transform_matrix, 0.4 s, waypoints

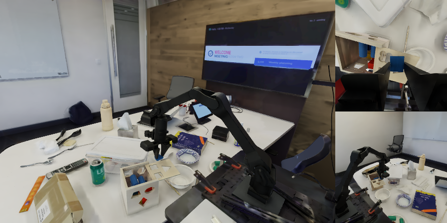R 416 125 177, -6 10 -99, -7 -99 -10, 26. Camera -87 566 659, 67 -65 -35, -68 -73 4
matrix: 0.996 -0.067 -0.058 0.416 -0.061 -0.993 0.102 0.125 -0.065 -0.098 -0.993 0.177; gripper: 0.026

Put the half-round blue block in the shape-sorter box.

matrix: 0.936 -0.326 -0.132 0.388 -0.315 -0.944 0.099 0.275 -0.157 -0.051 -0.986 0.179; gripper: 0.020
